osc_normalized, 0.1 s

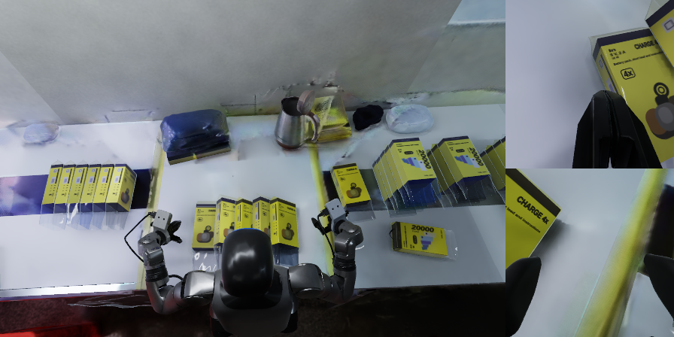R 251 -268 106, 69 34 -64, 42 -91 -3, 82. L 253 254 104, 66 -41 -62, -42 -90 15, 0. Camera -132 -6 1145, 49 -2 -87, -6 -100 -2

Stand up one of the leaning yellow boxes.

[0.009, 0.007, -0.037, -0.002, 0.007, 0.011, -1.00, 0.005, -0.004, -0.042, -0.005, 0.013, -0.004, 1.00]
